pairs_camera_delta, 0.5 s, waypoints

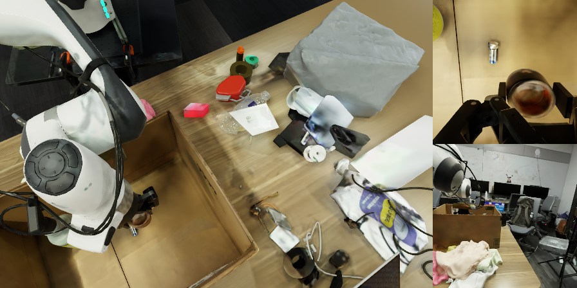R -183 170 647, 4 42 91, 85 -48 19, 53. Camera 797, 0 -45 -89

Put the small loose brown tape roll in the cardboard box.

position x=+3 y=+60 z=+81 rotation rx=-3.3 ry=-1.7 rz=+1.0 grip=-41
